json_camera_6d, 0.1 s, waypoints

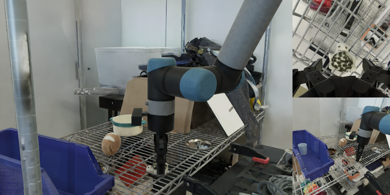R 41 193 770, 0 98 20, 3 -20 98, 82. Camera 368, 0 -98 -20
{"arm": {"position": [0.041, 0.193, 0.770], "rotation": [-1.000, -0.004, 0.029, 0.029, -0.202, 0.979], "gripper": 0.082}}

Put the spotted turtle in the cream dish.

{"arm": {"position": [0.040, 0.192, 0.770], "rotation": [-0.999, -0.014, 0.034, 0.036, -0.205, 0.978], "gripper": 0.078}}
